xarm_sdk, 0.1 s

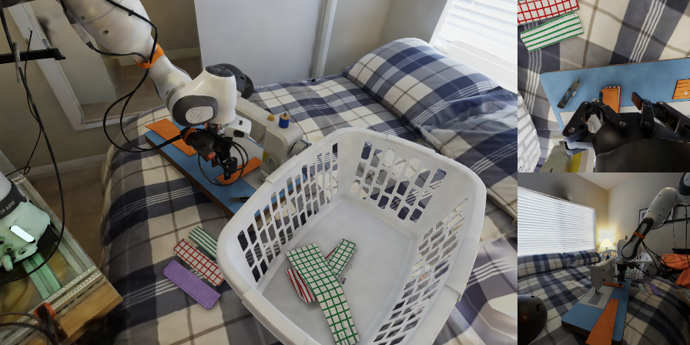R 511 -206 101, -4 5 -100, 16 99 4, 66. Camera 91 -713 732, 55 45 -70, 65 -76 2
arm.set_servo_cartesian([510.5, -205.6, 100.7, 177.5, -3.0, 170.8])
arm.set_gripper_position(659)

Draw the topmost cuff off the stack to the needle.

arm.set_servo_cartesian([513.9, -218.3, 88.7, 177.9, -3.9, 174.5])
arm.set_gripper_position(660)
